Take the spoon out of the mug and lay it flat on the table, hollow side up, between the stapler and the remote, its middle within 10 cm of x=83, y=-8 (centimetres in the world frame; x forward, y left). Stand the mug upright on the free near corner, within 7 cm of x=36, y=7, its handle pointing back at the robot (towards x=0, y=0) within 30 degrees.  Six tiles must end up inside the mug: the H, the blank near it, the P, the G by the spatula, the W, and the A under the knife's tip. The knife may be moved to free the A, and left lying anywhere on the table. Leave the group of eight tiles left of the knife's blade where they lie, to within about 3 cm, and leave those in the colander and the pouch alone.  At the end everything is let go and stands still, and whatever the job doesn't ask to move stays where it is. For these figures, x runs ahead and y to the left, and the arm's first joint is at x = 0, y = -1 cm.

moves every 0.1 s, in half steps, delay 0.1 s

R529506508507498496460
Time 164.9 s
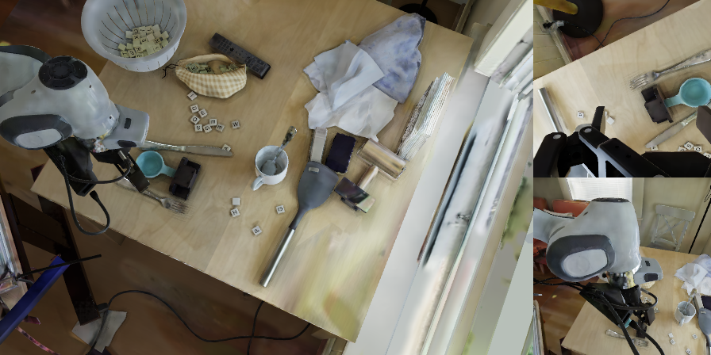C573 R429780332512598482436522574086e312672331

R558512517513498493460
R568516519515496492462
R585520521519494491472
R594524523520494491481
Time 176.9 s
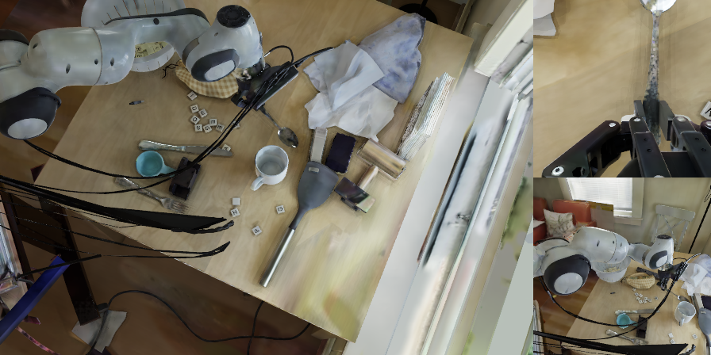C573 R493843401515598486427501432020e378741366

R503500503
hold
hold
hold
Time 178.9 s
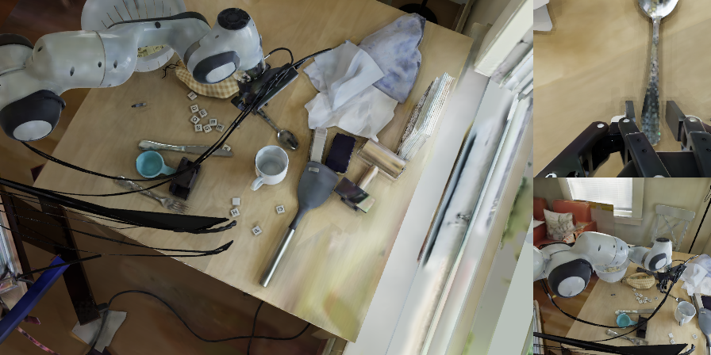C573 R493848401515598485428501431036e379746367

R500504502
R499502504
R499502506
R499500506
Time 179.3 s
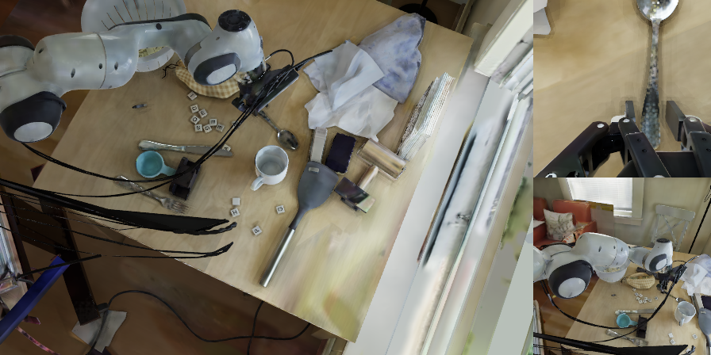C573 R494848401515598485427501431036e379746366

R499500504
R499490502504512499500
R498482500506522499500
R495470497508536498506
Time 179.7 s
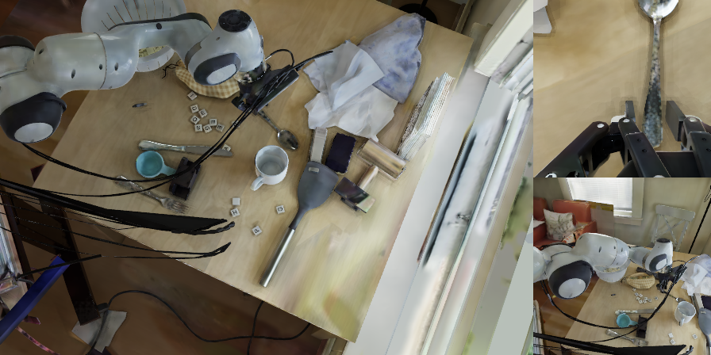C573 R494848402515598487424503434036e379746366

R490458492510544498506
R482450486508550498505
R474446479508554500500
R462446472507556502500
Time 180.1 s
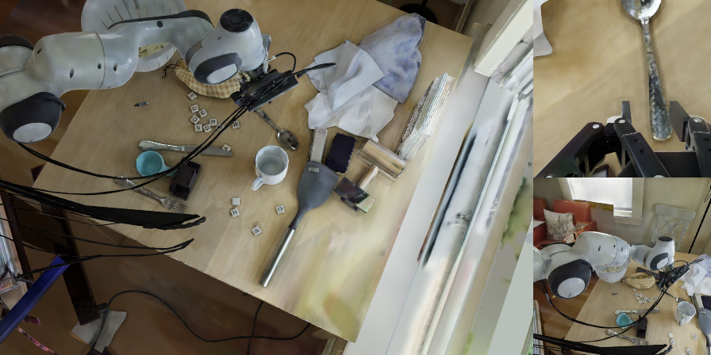C573 R495844402515598490412509454042e379744366

R453448466507556502500
R448450463505556503500
R444450462505556503500
R442450463505556503500
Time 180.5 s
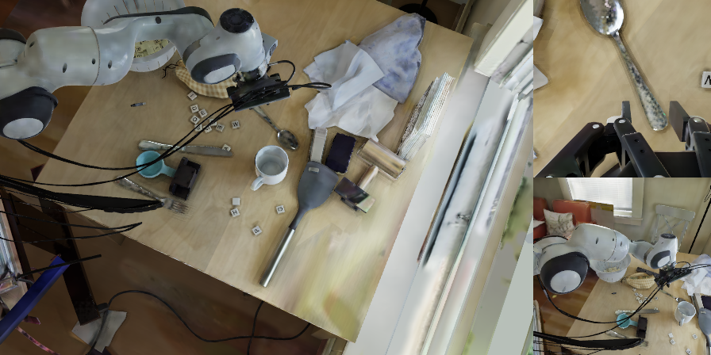C573 R492838399512599492402510481042e378736365

R442452465505556503500
R442452465505556503500
R442452465505556503500
R444458464505556503500
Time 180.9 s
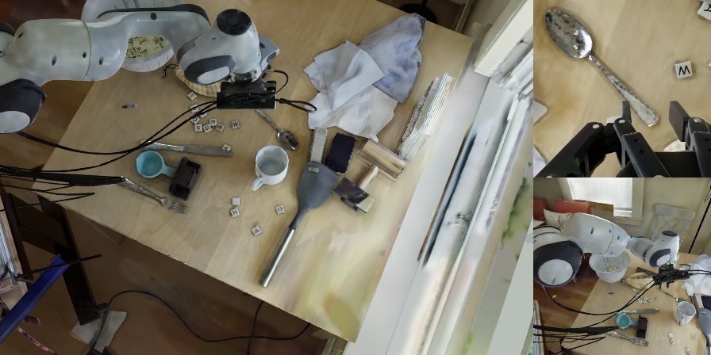C573 R488833397509599494401510509042e376728364

R446462466505556503500
R449472467504558501500
R451480469504558501500
R452490472503556503500
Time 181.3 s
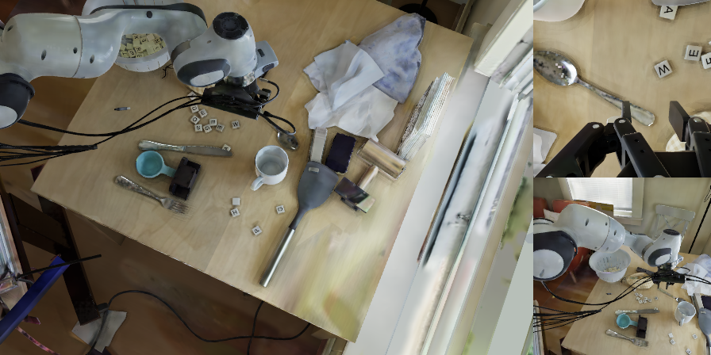C573 R485830394507600496407508537042e374722364

R455496474503556503500
R459504477503556503500
R464510478503556503500
R469520481503558503500
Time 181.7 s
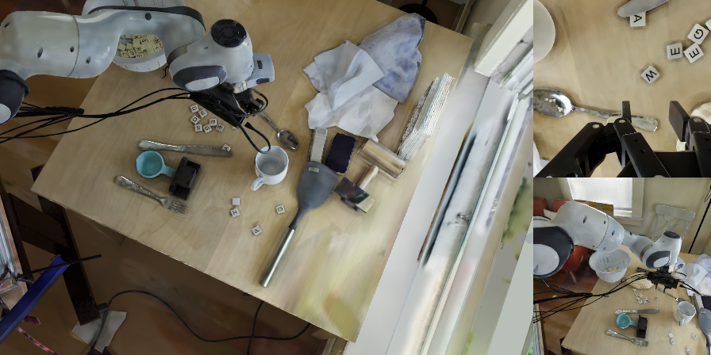C573 R481832392504600497421505561042e373721364

R473526482503558503500
R477534483500556502500
R482538484500552502500
R485532487498540500500
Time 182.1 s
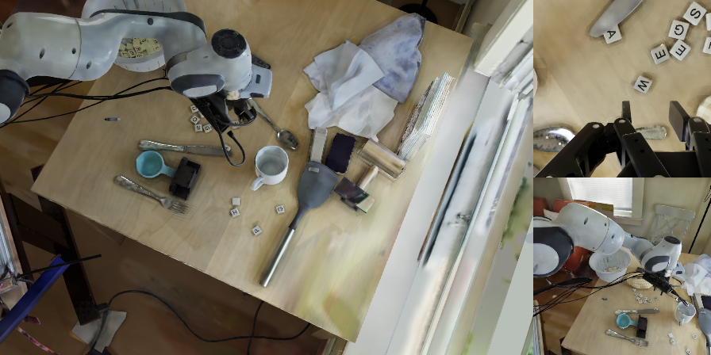C573 R479837391501600500441501581042e373721364

R487528489498534500500
R489522488498530500500
R489518488498528500500
R491518488498526500500
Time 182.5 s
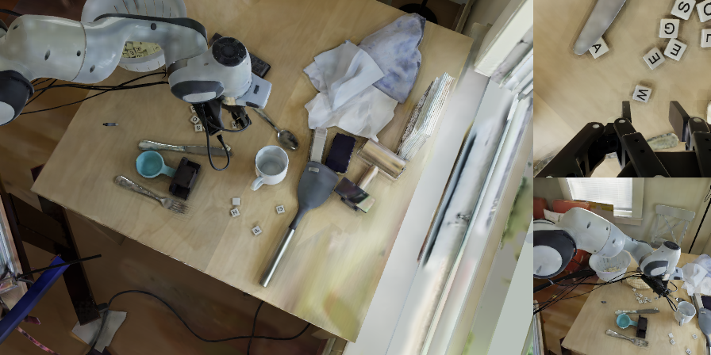C573 R478841391501600501455499589042e374723365

R491512488496520501500
R491512490496520501500
R491514490496520501500
R494512491496518501500
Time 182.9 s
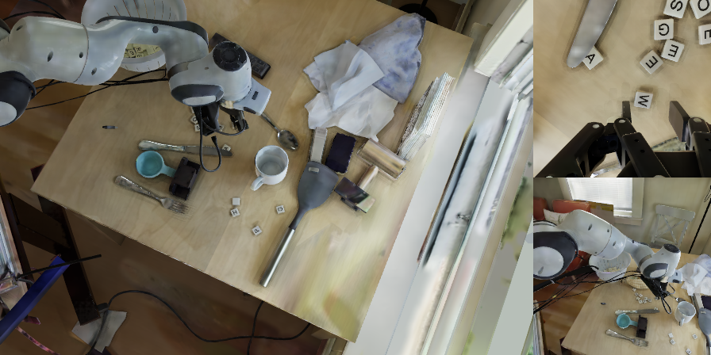C573 R477844390500600502465498594042e374724365

R496508491496512501500
R496504491496508499500
R498500492
R498498492
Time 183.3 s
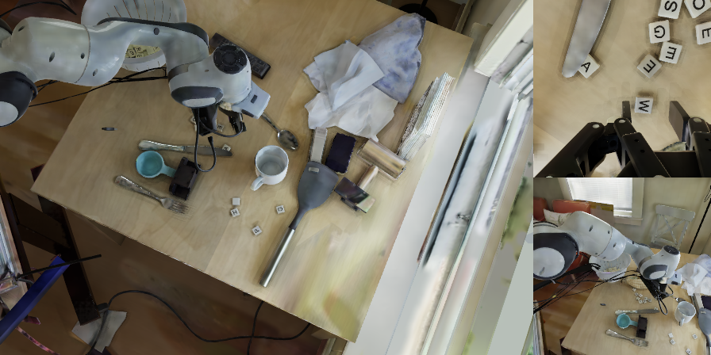C573 R477845390499600502470498595042e374725366

R498496492
R496498493
R495500495
R495500495
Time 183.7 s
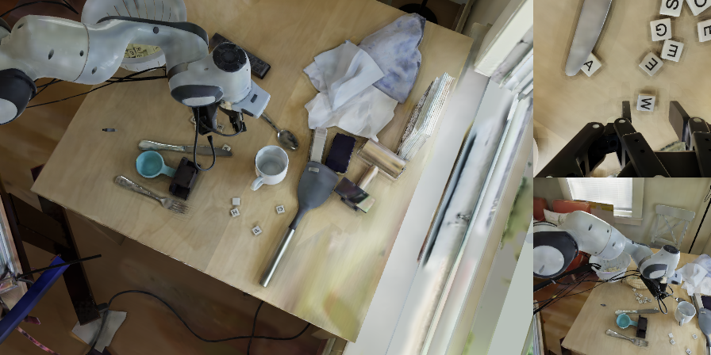C573 R477844390500600500470500595042e374725366

R495502495
R495500497
hold
hold
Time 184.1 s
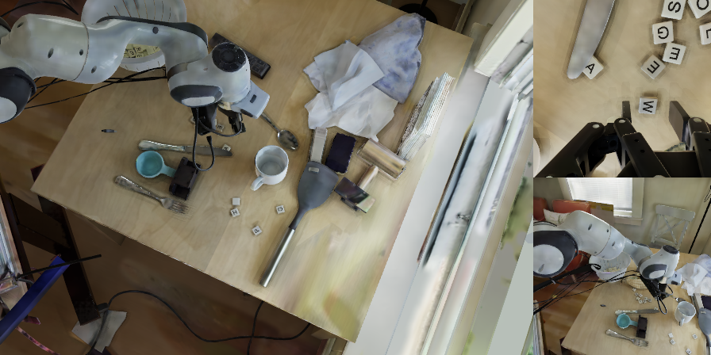C573 R477845389500600500470500596042e374725366

R498496500
R498496500
R498496500
R498496500
R498496500
R498496500
R498496500
R498496500
R498498500
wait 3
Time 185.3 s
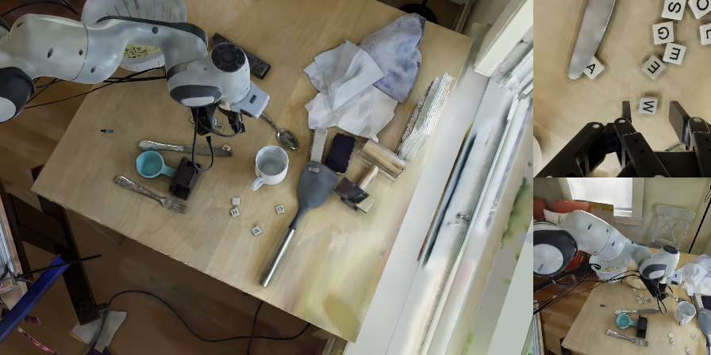C573 R477845389500600500471500596042e373725366

hold
R501506504500504502500
R503510505500508502500
R503512505500510502500
R505518505500512502500
R507524504500514502500
R509524502498512500500
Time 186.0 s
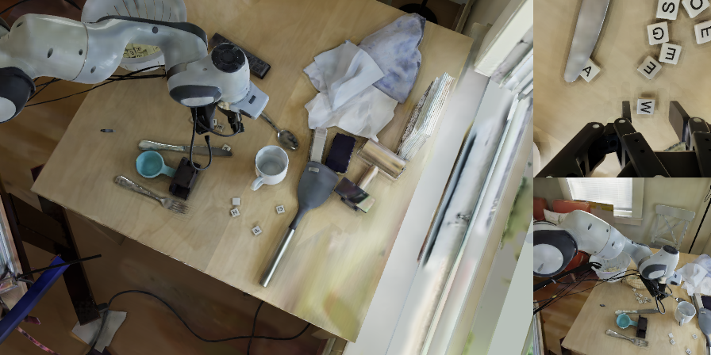C573 R477845390500600501475499597042e373725366

R509530502498508500500
R511532502
R513528503
R515530503
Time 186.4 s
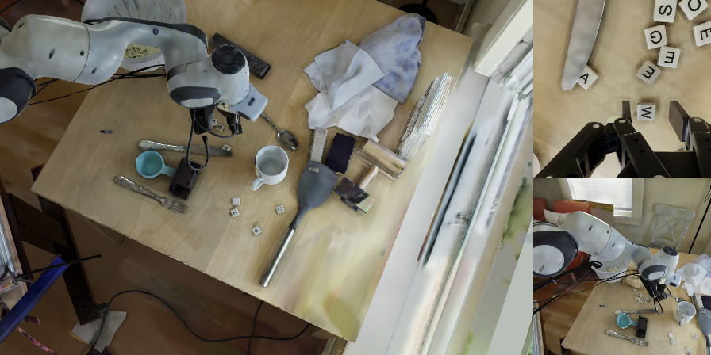C573 R476847389499600500477499597042e374725367

R517532504
R517530504
R520532506
R520532506
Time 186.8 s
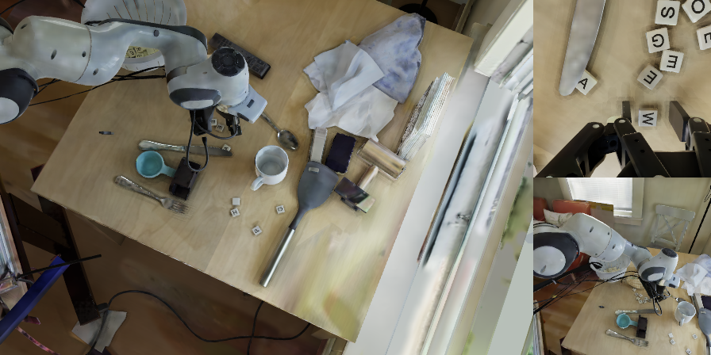C573 R475849389498600500477499597042e374727367

R520528506
R522530505
R520536506
R519536504
R519542504
R519548504
R500500500500500500500
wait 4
R500498500
R500498500500500500460
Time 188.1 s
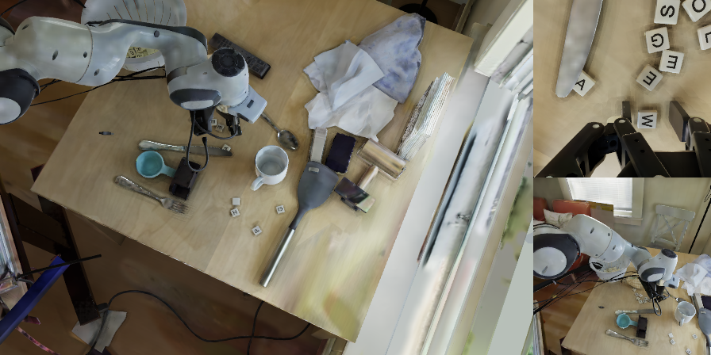C573 R475850390498600500477499597042e374727367

R502498500500500500460
R501500498500500500460
R500502498500500500469
R500502498500500500479
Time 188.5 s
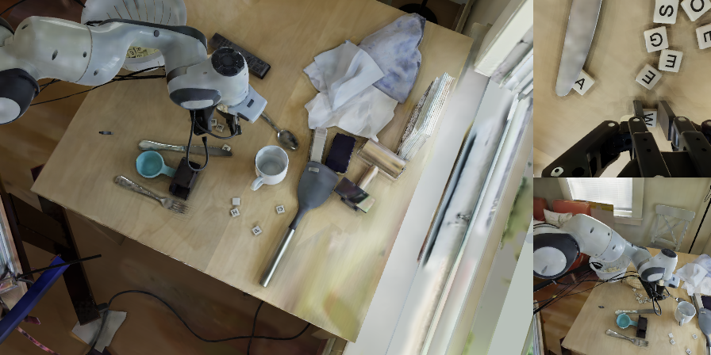C573 R475849390499600501477499597017e374727367

R500502498500500500483
R500502498500500500483
R500502498500500500483
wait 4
R500458498498512500490
R500414498498524500490
R500368498498536500490
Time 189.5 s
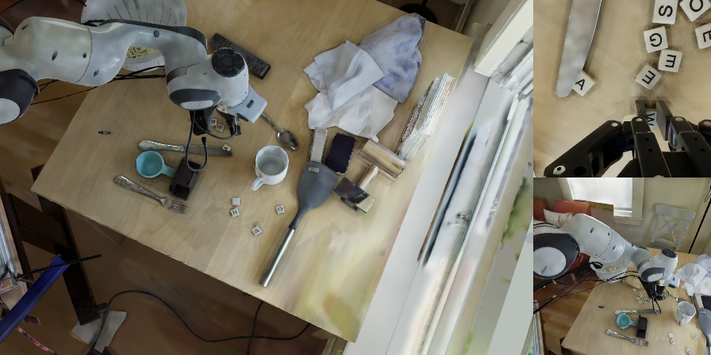C573 R476847390499600501481499598016e373724366

R495334497499542502490
R504334474497548505490
R512350456497552505490
R527404434497546505490
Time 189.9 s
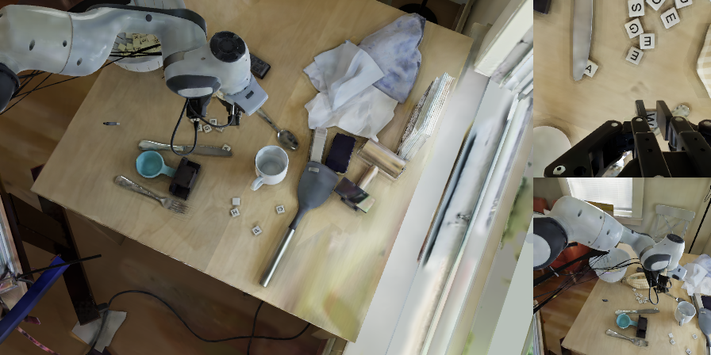C573 R479825388500600502503498600016e370716364

R539454423497540505490
R549490422497536505490
R544504442499526504490
R551510449499524504490
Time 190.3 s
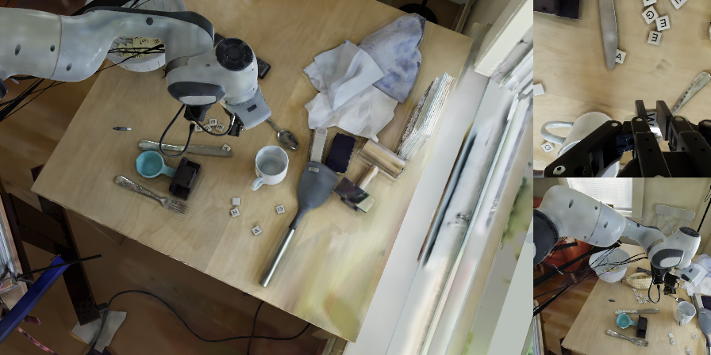C573 R483818374500600501521499598016e371714360

R558510451499526504490
R564508450499526502490
R560508459500522502490
R554508467500520502490
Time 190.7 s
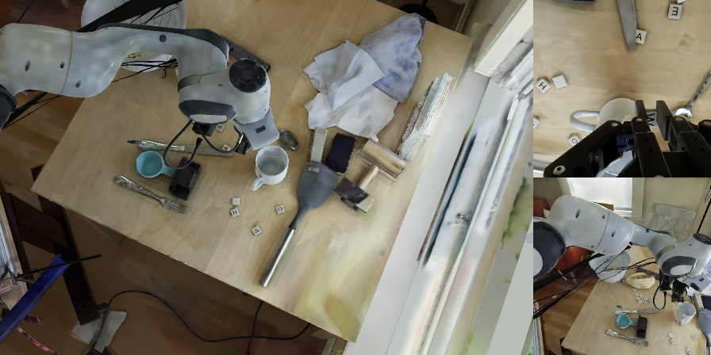C573 R489819364500600500532500595016e375718356

R548508476500518502490
R541506484500514502490
R536504489501512504490
R532504494501510504490
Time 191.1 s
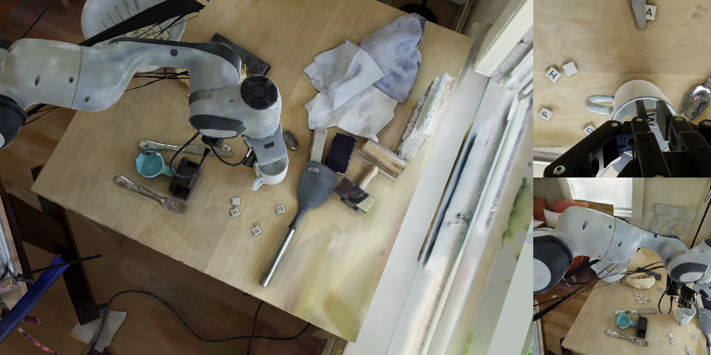C573 R494820358500600501539499592016e378723353

R528504497501508504490
R525504500500508502490
R523504503500506502490
R521504503500506502490
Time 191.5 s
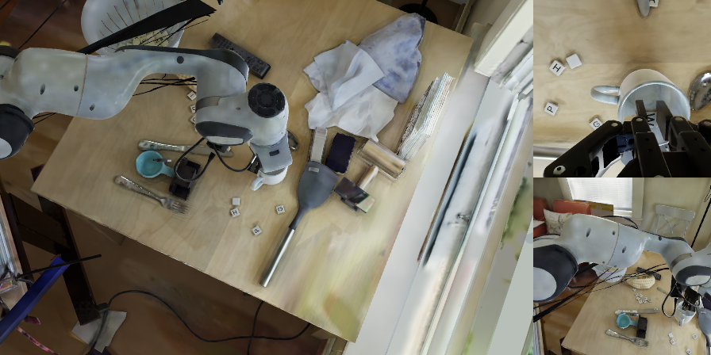C573 R497820355500600501543499590016e380727351

R519504504500506502490
R514504509
R512504514
R506504517
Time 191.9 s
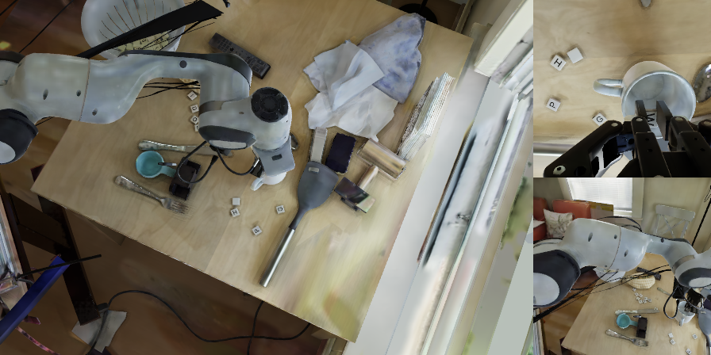C573 R498820353501600501545499589016e381729350

R505502519
R504502518
R504502518
R508500517
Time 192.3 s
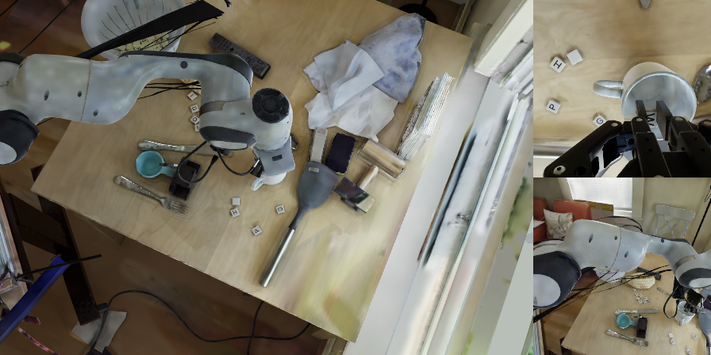C573 R498822354498600502546499589016e381731350

R512494514
R513488511
R510486508
R505488505
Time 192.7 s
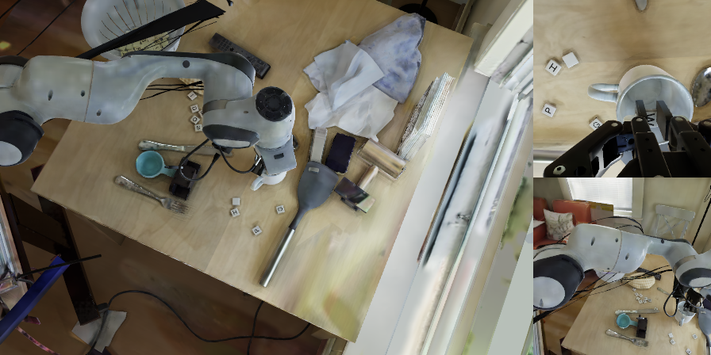C573 R499821356499600501545500589016e382733350

R502492500
hold
R497500497
R498502499
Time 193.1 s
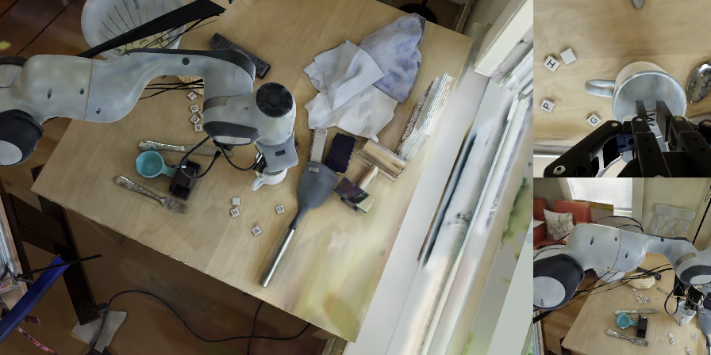C573 R500820356499600501545500589016e382734350

R498502499
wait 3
R502528501
R509554504498500500490
R511572503
R515580505
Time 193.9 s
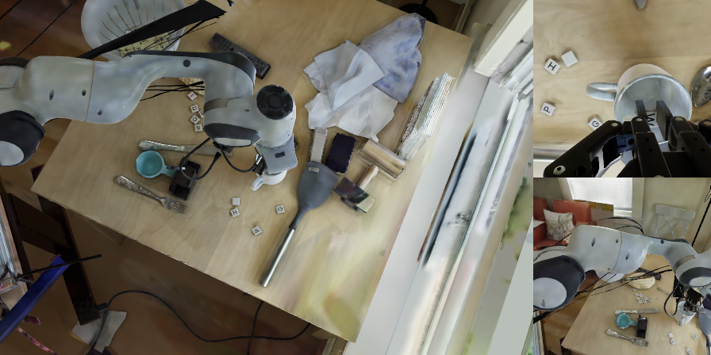C573 R498827356497600500545502589016e383737350

R518566506
R522548505
R524528505502500493490
R524514507502500493490
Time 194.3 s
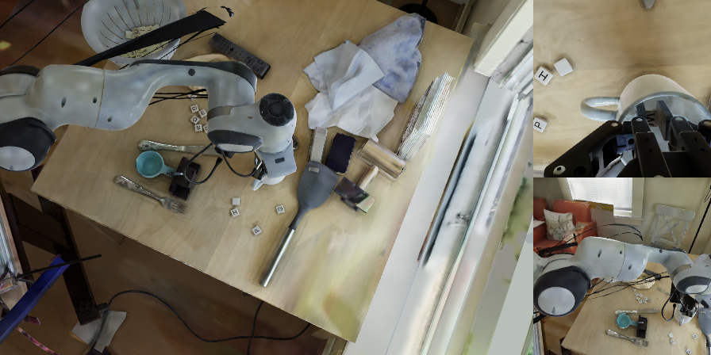C573 R498835356496600499545503589016e384742350

R522506505502500493514
R520504506502500493508
R517504504501500496508
R515504505
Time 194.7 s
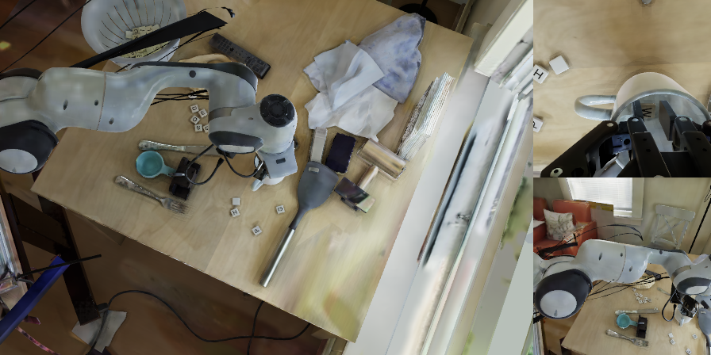C573 R499835356497600499545502589024e384744349

R513506503e503512495
R511506502
R508502500
R503502497e500498500
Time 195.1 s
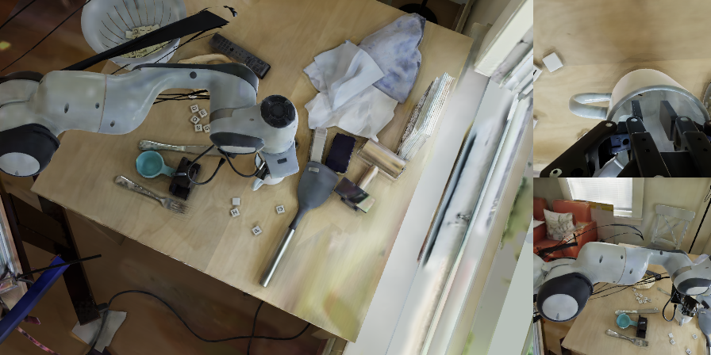C573 R501835356498600501546500589024e384745348

Re499494504
hold
hold
R491468498
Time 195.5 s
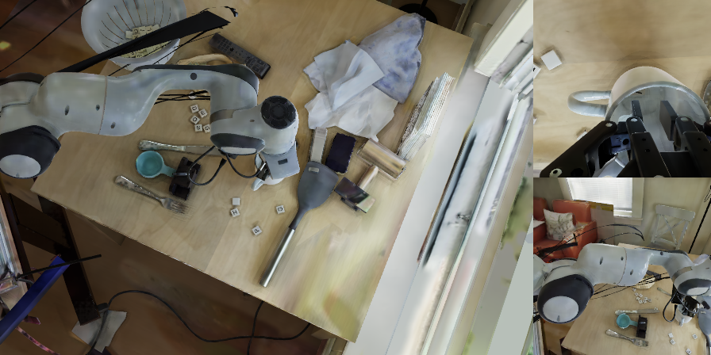C573 R501835356498600501545500589024e384745348

R483434498
R485388497500508498500
R487348499500518500500
R464350472500528502500
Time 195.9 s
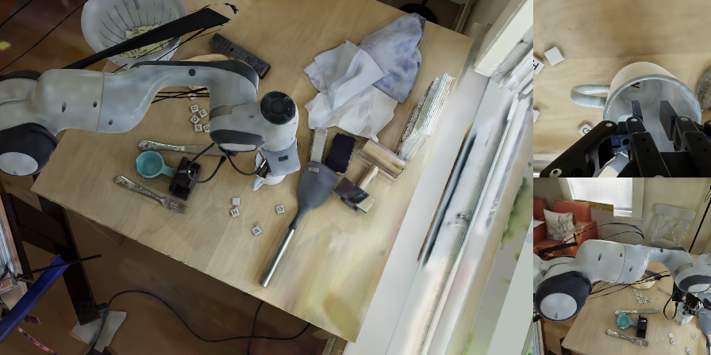C573 R503827357501600500548499588024e383740348

R437372445499534506500
R414420424500532508500
R400458417502530508500
R396480418503526505500
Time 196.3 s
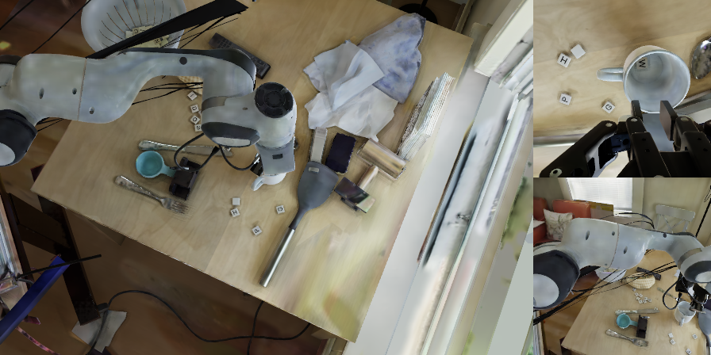C573 R499812348501600499560501580024e380727349

R410490443503520503500
R409490448505520503500
R411486447504520501500
R409484438504522501500
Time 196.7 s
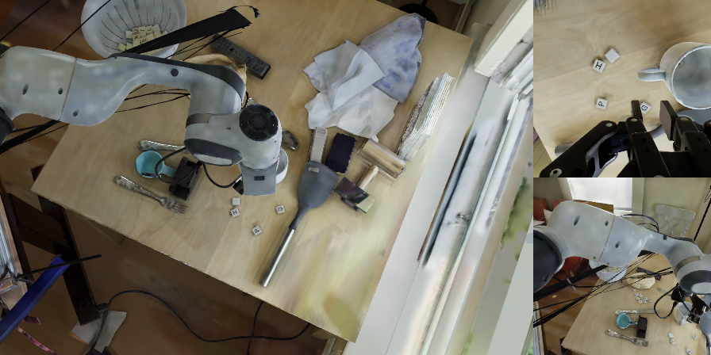C573 R490813337499600498567502574024e375716348

R423482453506518501500
R423498453506522499517
R425514454506526499517
R428524456506528499515
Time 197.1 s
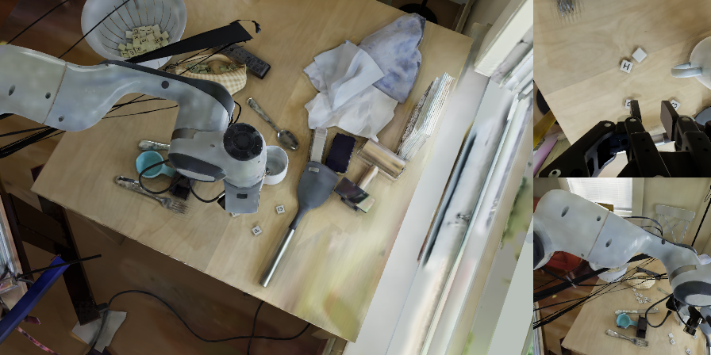C573 R482815327498600497575504566038e372710347

R443544475506528499506
R460558495505528497500
R476572512505528497500
R485556514505520497500
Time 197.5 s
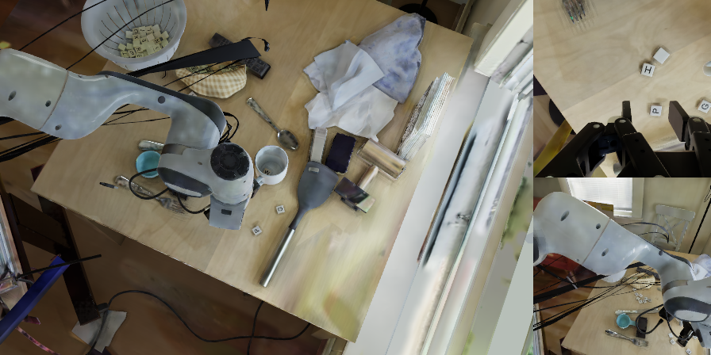C573 R477825325497600498582503557041e372711348

R495562514503520497500
R498562511503520495500
R502560510503520495500
R504556507503518495500e514524499
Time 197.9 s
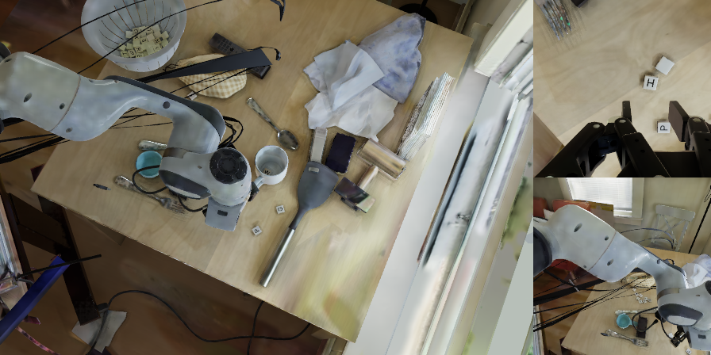C573 R477834327497600499586503551041e374714349

R503540505503514497500e510518498
R505530505503512497500
R509520502505512497500
R510514500505510495500
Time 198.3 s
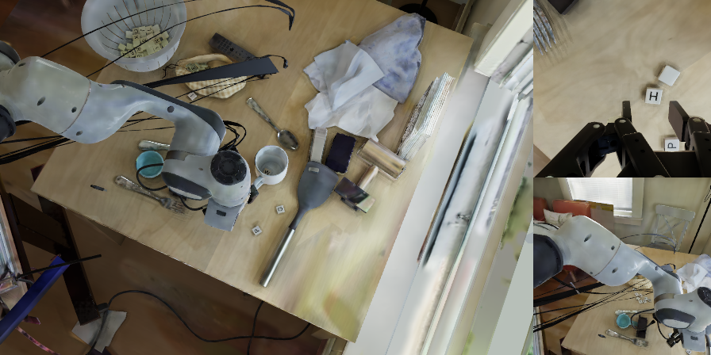C573 R476841328497600498588504547041e376718350

R510514500505510495500
R508512500505510495500
R509512502505510497500
R509512502505508497500
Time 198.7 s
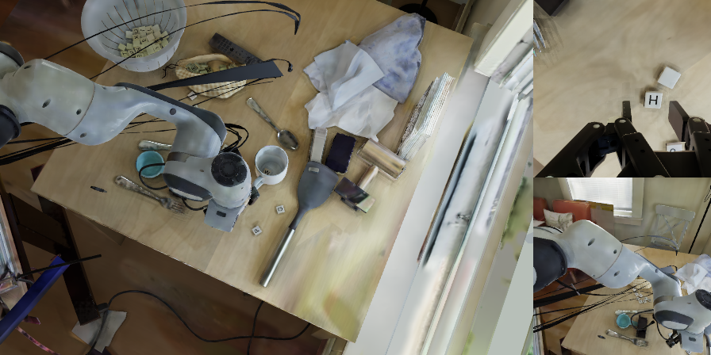C573 R477844328497600498590503544041e377720350

R508510500505508497500
R508504498505506497500
R508498498505506497500
R506494499505506495500
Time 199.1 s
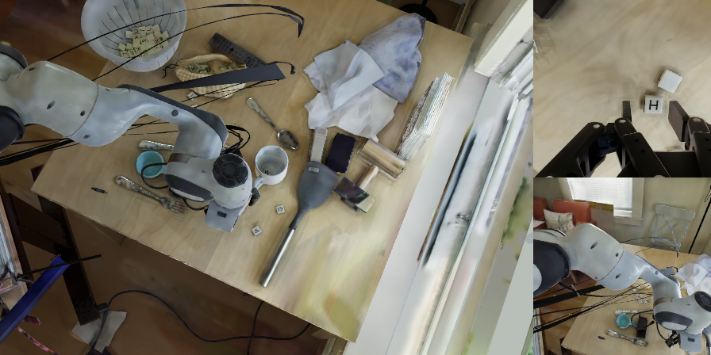C573 R477847328497600498590504543041e378721350

R506492501505504495500
R504492501505504497500
R502492500
R500494498
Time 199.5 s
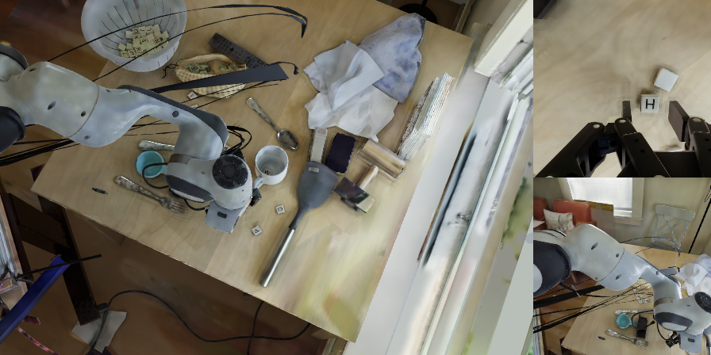C573 R478847328498600500591502541041e378722350

R498494499
R498494500
R497494503
R497494503
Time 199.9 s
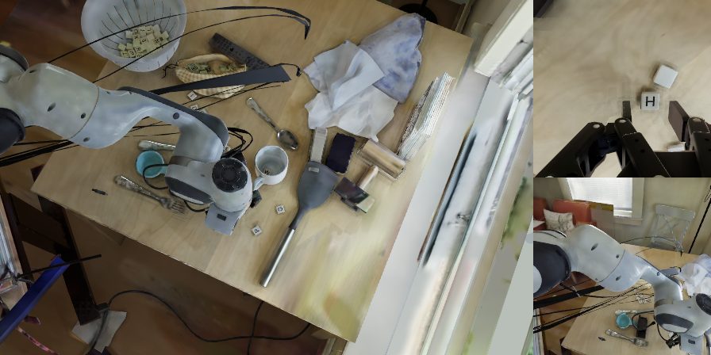C573 R478846328499600500592501540041e378722349

R497494503
R497496503
R496498501
R494500501
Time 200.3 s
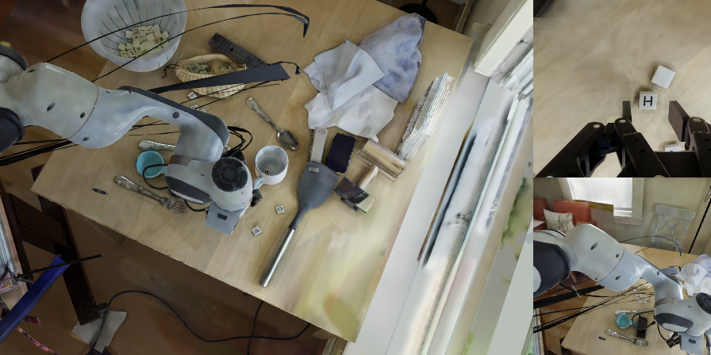C573 R479846328499600500591501541041e378721349

R494500499
R494500499
R494500499
R496500499
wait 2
